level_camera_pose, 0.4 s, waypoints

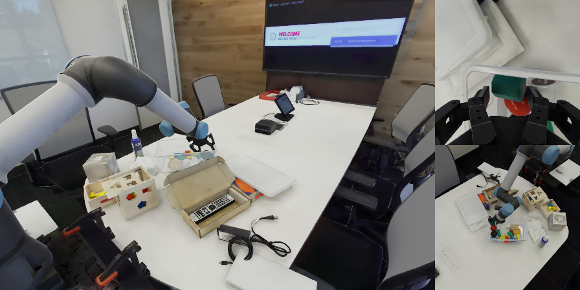R -68 549 1006, 43 90 0, -89 42 -16, 52. Camera 636, -1 45 89, 100 3 0
R483637501543590500411542484052

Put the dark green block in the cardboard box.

R483639502543590500411542484052
